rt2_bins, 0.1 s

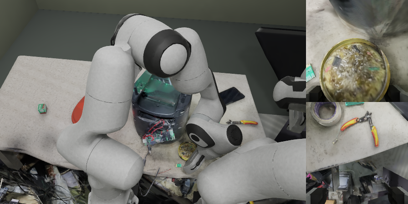R 324 -442 181, 0 0 -100, 98 -20 0, 77. L 212 -101 19, 20 35 -91, 87 -50 0, 70. Camera -315 5 971, 64 8 -77, 12 -99 0

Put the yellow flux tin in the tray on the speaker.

0 128 128 128 128 128 128 0 127 124 140 128 128 128 40
